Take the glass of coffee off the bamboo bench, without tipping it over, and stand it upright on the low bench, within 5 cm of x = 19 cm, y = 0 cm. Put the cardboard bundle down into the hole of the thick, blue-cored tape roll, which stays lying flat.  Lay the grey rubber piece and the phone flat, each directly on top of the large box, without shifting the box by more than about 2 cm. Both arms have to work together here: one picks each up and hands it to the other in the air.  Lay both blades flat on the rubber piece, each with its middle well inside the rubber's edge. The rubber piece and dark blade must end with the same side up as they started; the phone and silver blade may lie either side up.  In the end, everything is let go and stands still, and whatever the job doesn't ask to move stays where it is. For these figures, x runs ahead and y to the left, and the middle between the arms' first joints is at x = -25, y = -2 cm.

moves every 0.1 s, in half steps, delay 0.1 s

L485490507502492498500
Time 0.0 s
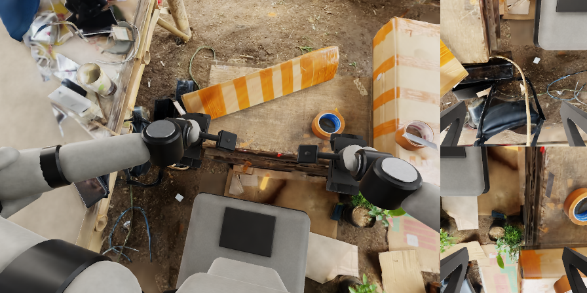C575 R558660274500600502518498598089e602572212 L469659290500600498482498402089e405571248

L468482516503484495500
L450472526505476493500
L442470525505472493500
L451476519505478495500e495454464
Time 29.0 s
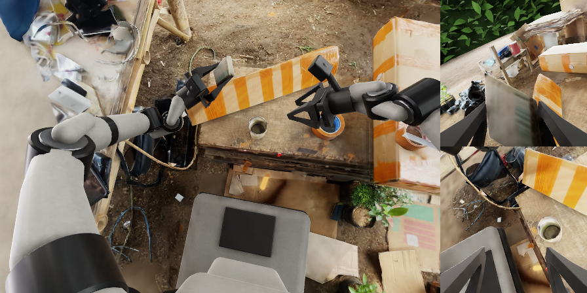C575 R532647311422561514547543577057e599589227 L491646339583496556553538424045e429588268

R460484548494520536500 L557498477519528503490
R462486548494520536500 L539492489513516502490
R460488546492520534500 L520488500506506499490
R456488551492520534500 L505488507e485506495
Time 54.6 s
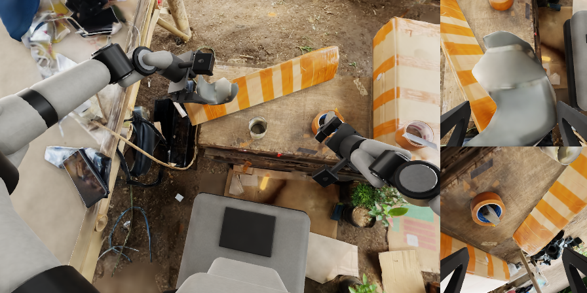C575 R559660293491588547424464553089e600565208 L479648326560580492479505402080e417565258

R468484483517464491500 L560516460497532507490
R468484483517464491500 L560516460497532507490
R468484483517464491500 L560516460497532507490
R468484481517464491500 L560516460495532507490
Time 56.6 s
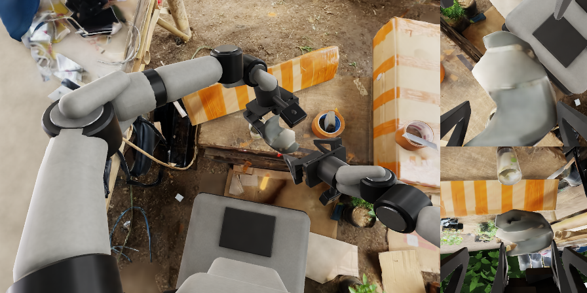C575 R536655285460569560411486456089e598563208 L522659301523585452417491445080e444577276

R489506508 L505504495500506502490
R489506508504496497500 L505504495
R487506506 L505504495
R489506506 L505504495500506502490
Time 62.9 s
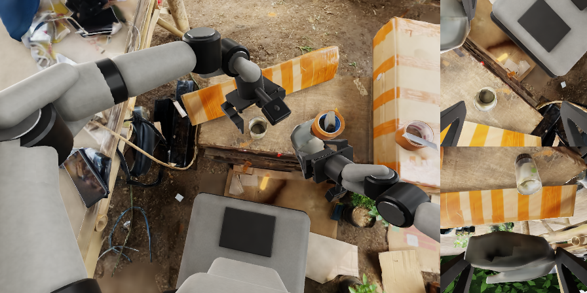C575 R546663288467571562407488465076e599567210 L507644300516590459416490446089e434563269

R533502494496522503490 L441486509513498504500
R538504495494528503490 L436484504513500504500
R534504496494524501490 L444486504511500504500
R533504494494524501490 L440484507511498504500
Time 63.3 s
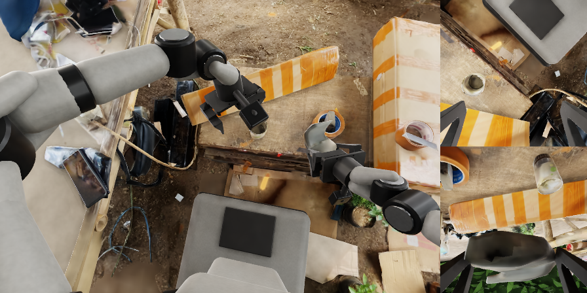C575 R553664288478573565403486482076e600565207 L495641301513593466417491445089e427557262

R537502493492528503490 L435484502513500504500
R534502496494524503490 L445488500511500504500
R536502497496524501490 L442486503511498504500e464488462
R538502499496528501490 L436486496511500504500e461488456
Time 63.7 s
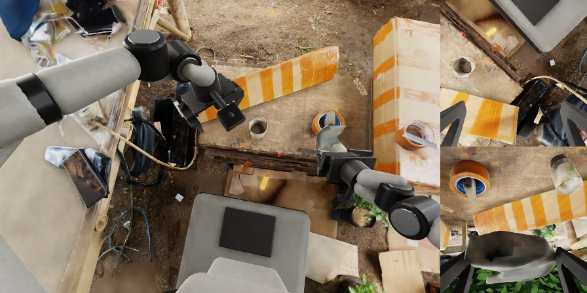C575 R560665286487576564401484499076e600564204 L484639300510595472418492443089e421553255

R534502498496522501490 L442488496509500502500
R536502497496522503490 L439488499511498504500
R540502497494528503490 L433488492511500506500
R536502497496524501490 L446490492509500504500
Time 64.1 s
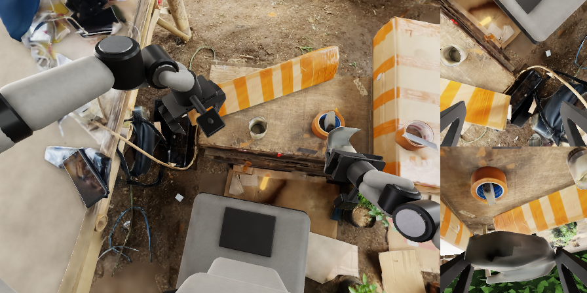C575 R567666285497578562403484516076e600564202 L472636299508597478418493443089e415550247

R532502498496524501490 L444488494511498502500
R538502497494528501490 L436490485511500504500
R534500498494524501490 L443492486509500504500
R536502497496524501490 L443490490509500504500
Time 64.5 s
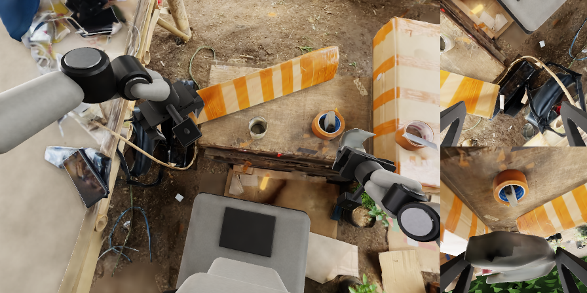C575 R574666284507581558407484534076e600563201 L461635296505598483419494442089e411548238

R540502497494528501490 L440490483511500502500
R534502496496524501490 L446494484509500502500
R538502497496524501490 L442494484509498502500
R542504494494528501490 L439492481509500504500
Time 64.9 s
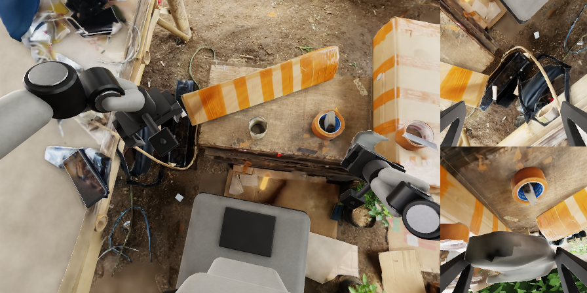C575 R580667283516583553414485549076e600563200 L450633293503599488420495441089e407547228

R538502497496524501490 L445494480509500504500
R540504497496524501490 L446494482509500504500
R548506493494530501490 L443494476509502502500
R546504496494526499490 L447496477507498503500
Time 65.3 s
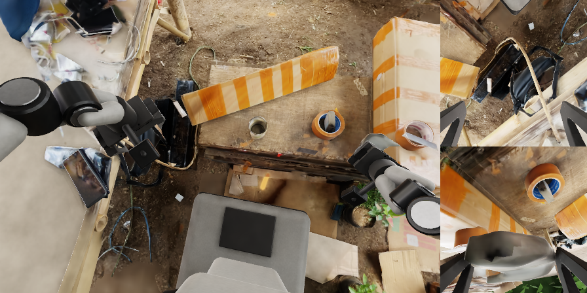C575 R586668282522586546424485563076e600563200 L439632288500600494419496441089e405546218

R544504496494524499490 L445496478509498502500
R548506493494528499490 L442496472509502502500
R542504496496524499490 L449498475507500503500
R540504495496524501490 L447496475507498503500
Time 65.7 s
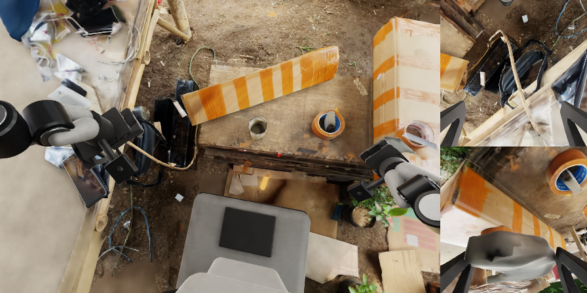C575 R594668280529588538436488576076e600563200 L429632283498600498420497440089e404548207

R544504496494530501490 L438494473509500504500
R542504496494526499490 L447498475507498503500
R542506496494524499490 L447498475507498503500
R542510494494526501490 L440496472509500504500
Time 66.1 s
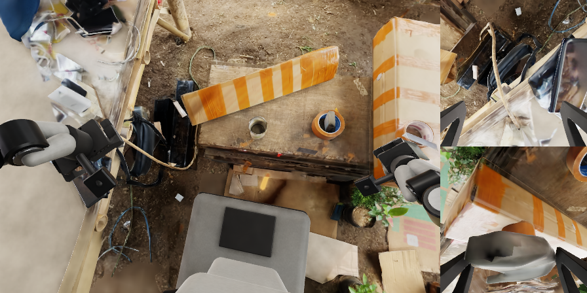C575 R601669279534590528451491587076e601564201 L419631278496600502420498440089e404550197

R538506499496524499490 L442498474507498505500
R542512496494524499490 L444502474507498503500
R548518497494528501490 L440506472507500503500
R546516498496524501490 L447508475507498503500
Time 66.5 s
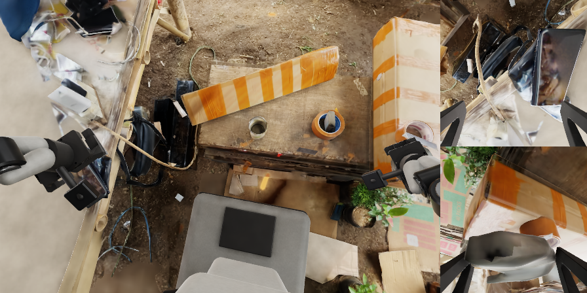C575 R609671277538591518467495594076e601565203 L409631273494600507420499440089e405552190

R546524498496518501490 L454514480
R549534499494516501490 L460520483
R553536498496516501490 L458522481502500502500
R534530498496512501490 L468516483
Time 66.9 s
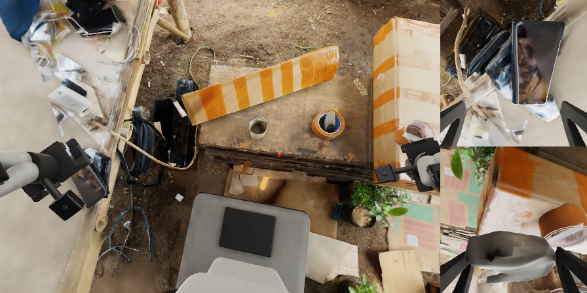C575 R620675277540591510481498598076e602568206 L400634269493599510421500439089e405554186

R520528500 L478514490
R515524505 L482516493
R517522505 L484516493
R515518505 L487512494
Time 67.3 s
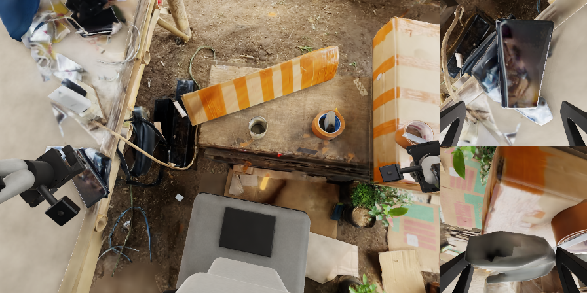C575 R625680276540591507485500599075e602571208 L396637267493599511421501439089e406555185

R511514506 L487510496
R507512507 L491508498
R505512505500500502490 L491506498
R505510507 L491508498
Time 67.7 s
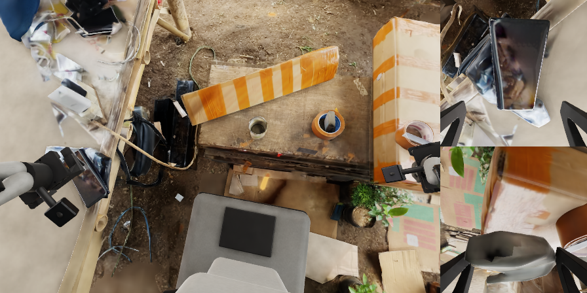C575 R628682276540591506485500599075e602573209 L395639266493599511421501439089e405555185

R505510505 L491508498
R507510505 L491508498
R505508505 L493506497
R501506506 L493506497
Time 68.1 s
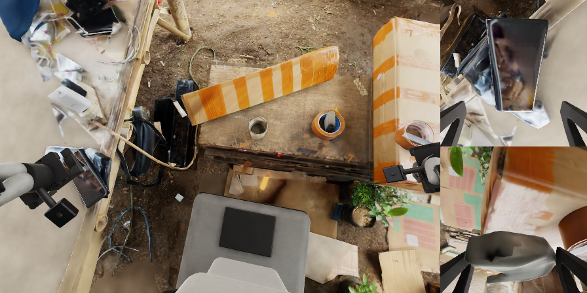C575 R629684276540591506485500599075e602574210 L394640266493599511421501439089e405555185

R499502508 L496502499
R499502506 L496502499
R499502506 L496502499
R499502506 L496502499
R499502504
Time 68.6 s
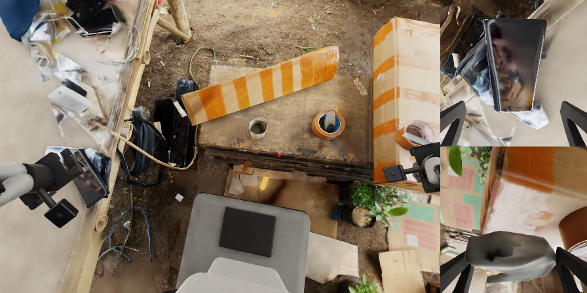C575 R629684276540592506485500599075e602575210 L393640266493599511421501439089e405555185

hold
hold
hold
R500512500 L510518490501500504500
R500524500 L519536482499500504500
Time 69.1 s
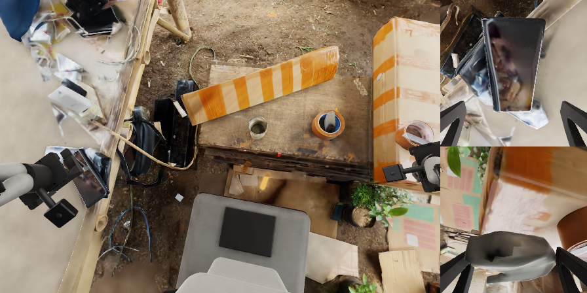C575 R629684276540592507485499599075e602575210 L393640266492599511421500439089e405555185

R500536498 L533552471496502503500
R499540496 L526546477499500504500
R502526498 L521532484
R502524500 L513528492500500502500e500488512
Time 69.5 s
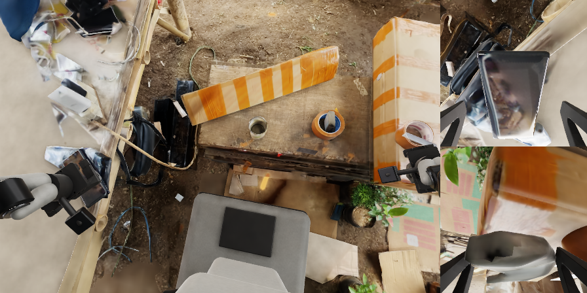C575 R629691276538592506485500599075e602579212 L398650261489599509420496440089e406556185

R507522503 L508530497e498482523
R505520503 L510532490
R502520500 L503526495
R504518499 L504522499
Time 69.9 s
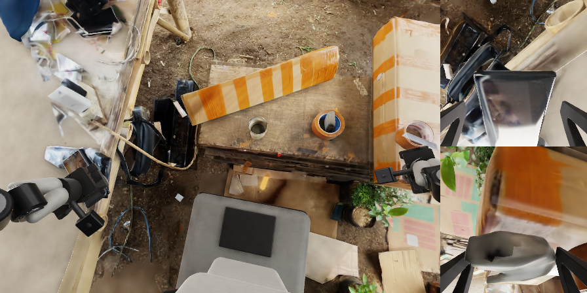C575 R629695276538592506485500599075e602582214 L399655260488599509421496439089e406554187

R507510503 L502514502
R505506503 L498512500
R505504503 L498512500e498486523
R505504503 L500512500e498486523
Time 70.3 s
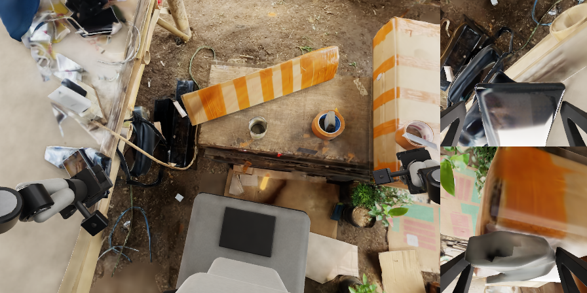C575 R629698276538592506485500599075e602584215 L399658260488599509420496440089e405553190

R506502501 L502510498
R506502501 L498508490
R506504501 L495502493
R506506501 L493500493
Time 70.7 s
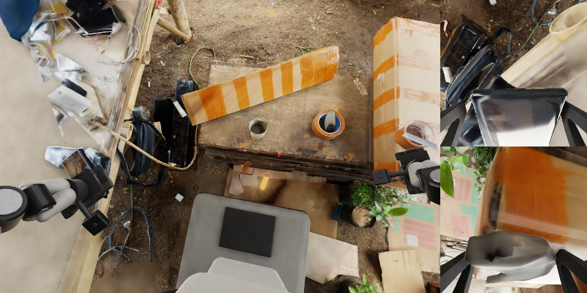C575 R629699276538592506485500599075e602585215 L399660260488599509420496440089e405551192

R507504503 L495500495
R506502501 L497500496
R504500501 L497500496
R504500501 L497500496
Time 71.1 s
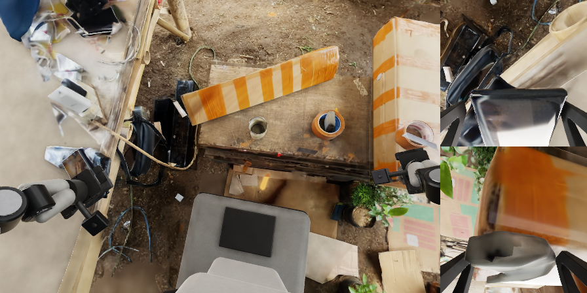C575 R629700276538592506485500599075e602586215 L399660260488599509420496440089e405551192

R504500501 L497500496
R504500501
R504500501
R504500499
R504500499
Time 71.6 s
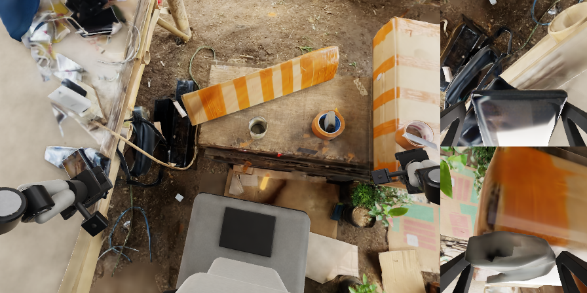C575 R629700276538592506485500599075e602586216 L399660260488599509420496440089e405551192

hold
R504498499
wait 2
R504498499500502498514 L500500500498500500460
R504498499500502498510 L500500500498500500460
R502498500500502500509 L500500502500500500460
L500500502500500500460
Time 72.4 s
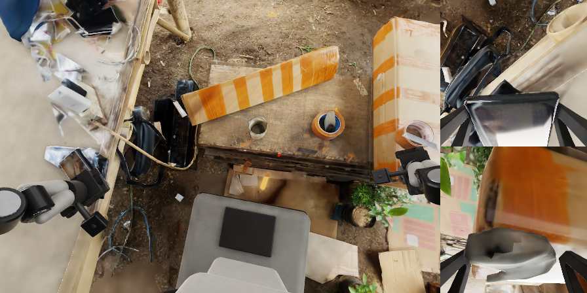C575 R630700276540592507486499599083e602586216 L398660259488599509420496440073e405551192

L500500502500500500460
L500500502500500500460
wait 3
R498484500 L494500499
R498468498 L489500498
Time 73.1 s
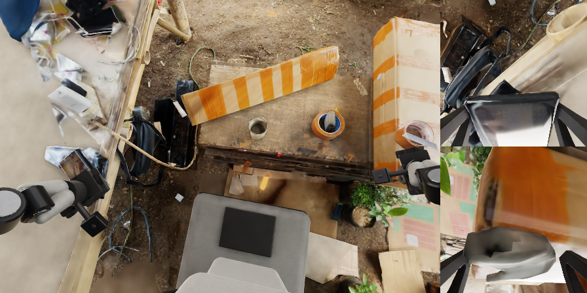C575 R630699276540592507486499599083e602585215 L398660259488599509420496440073e405551192

R495452495 L486500499
R496450491 L489500498
R496456489 L493502497
R496468491 L496502499
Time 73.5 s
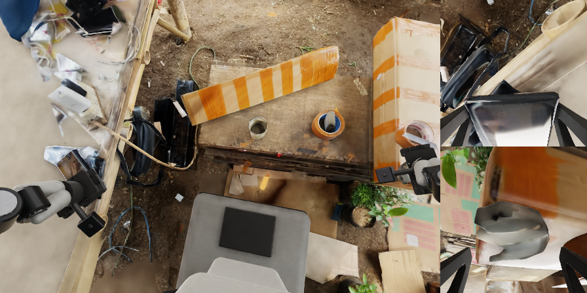C575 R629691276539592507486499599084e602580213 L396660259488599508421496439073e405551192

R496474491 L496500499
R496478489
R496480491
R497484492
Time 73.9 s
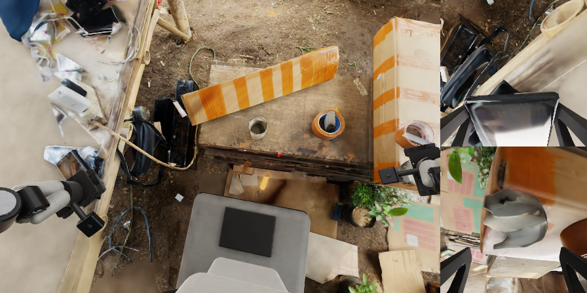C575 R628686275539592507485499599084e602576210 L396660259488599508421496439073e405551192

R497488492 Le501492508
R497490492 Le501492508
R499490492 L501502496
R497488492
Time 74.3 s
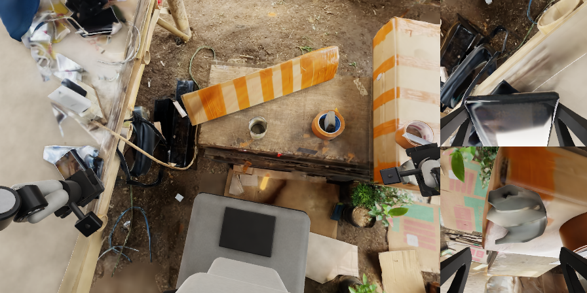C575 R627684275539592507485499599084e602574209 L395660259488599508420495440073e405550194

R497490492
R499494492
R499496494
R497500494
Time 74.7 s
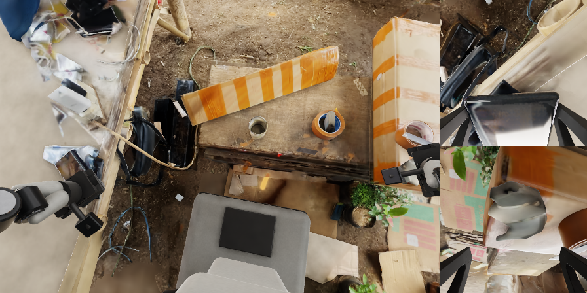C575 R627683274539592507485499599084e602573208 L395660259488599508420495440073e405550193

R497500494
R499500494
R499500494
hold
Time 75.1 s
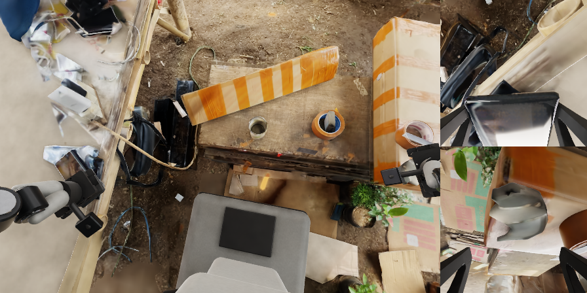C575 R627683274539592507485499599084e602573208 L395660259488599508420495440073e405550193

hold
hold
hold
R483498495497500507506 L500482500
R466498490495502515506 L500464502
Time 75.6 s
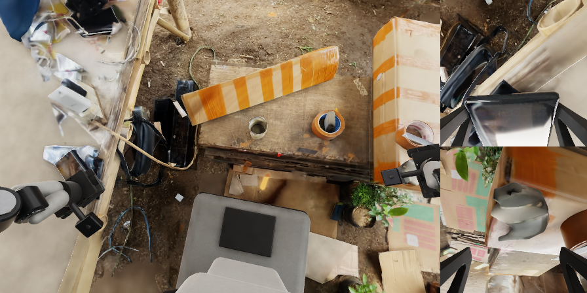C575 R627682273539592506486500599085e602572208 L396660259488599508420495440073e405550193

R442496484490502524500 L501440506
R431496480489504530500 L500424512500498498490
R451494491494502521500 L501444508
R453492490494502521500 L510452512497496494490
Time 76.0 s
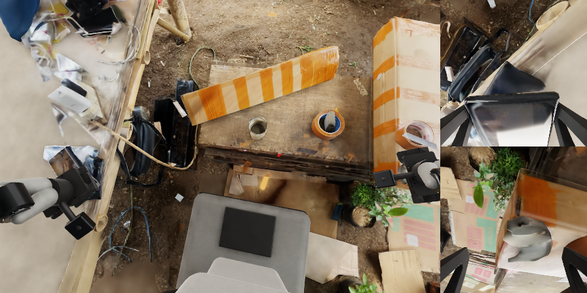C575 R616682269524597499489504599089e602570206 L397649259490599507420496441073e407550187

R440494483491502528500 L527446515492496489490
R449494489492500522500 L520452523495498493490
R451492491494502521500 L526464522492498489490
R439490487493504528500 L544466520484498481490
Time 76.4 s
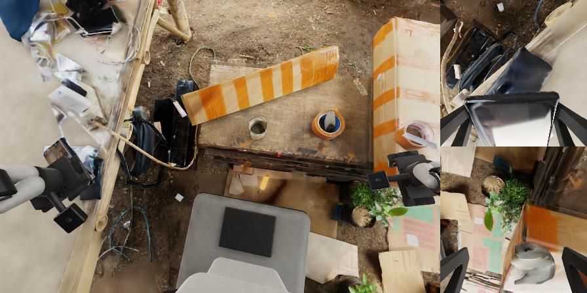C575 R606682266508599493490508599089e602569205 L401640262496600503421499439073e407549188

R448492491494502523500 L536468528489500486490
R450492491494500523500 L533472526489500486490
R437490489491502530500 L545472524484498481490
R450492491494502521500 L533474526490500488490
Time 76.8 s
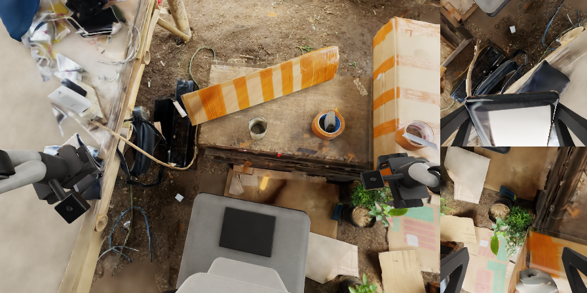C575 R595680264490599488491511599089e602568204 L410635266510599494422504438073e405547194

R448492493496502523500 L538476528489500486490
R435490492494502532500 L546472526484498481490
R452492493494500523500 L534474528489500486490
R452492495496502523500 L539476525489500484490
